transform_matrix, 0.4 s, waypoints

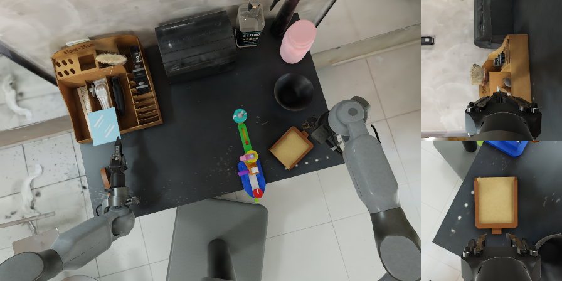R 631 -228 61, 0 0 -100, 61 79 0, 46. L 507 453 87, 98 19 -8, -7 -2 -100, 4. Camera 421 114 1150, 12 1 -99, 14 -99 1
right matrix: -0.791 0.612 0.003 0.631 0.612 0.791 -0.004 -0.228 -0.005 -0.001 -1.000 0.061; gripper: 0.046
left matrix: 0.195 -0.075 0.978 0.507 -0.981 -0.016 0.194 0.453 0.002 -0.997 -0.077 0.087; gripper: 0.004

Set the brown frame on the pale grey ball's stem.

right matrix: -0.790 0.613 0.003 0.631 0.613 0.790 -0.003 -0.228 -0.004 0.000 -1.000 0.014
left matrix: 0.194 -0.074 0.978 0.507 -0.981 -0.016 0.193 0.453 0.002 -0.997 -0.076 0.088; gripper: 0.000
